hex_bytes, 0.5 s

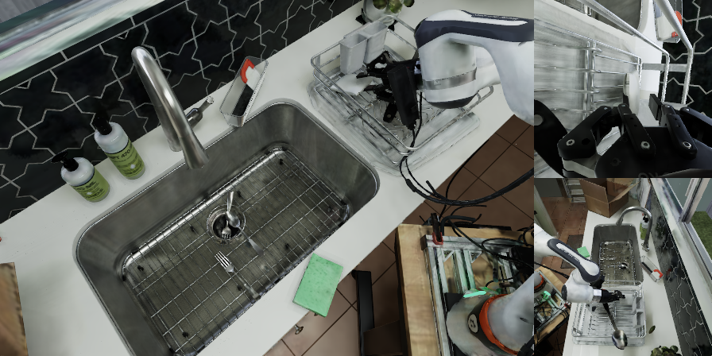R 262 705 676, -62 64 46, -43 -76 49, 36. Camera 1043, 0 88 47, 100 1 0

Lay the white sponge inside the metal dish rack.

8018037FA800800800967
